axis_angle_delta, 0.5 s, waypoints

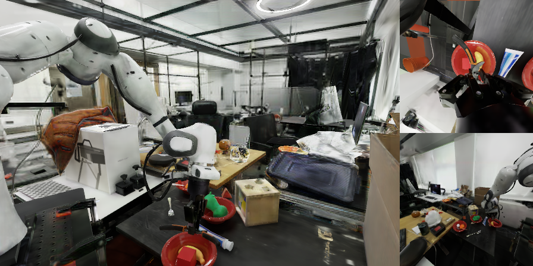R 471 -96 108, -30 -17 -94, 82 45 -34, 27. Camera 163 -560 547, 58 79 -21, 80 -60 -2

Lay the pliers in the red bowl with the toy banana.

position: -0.1 0.2 0.1; rotation: 0.44 0.20 0.88 0.5; gripper: 0.0
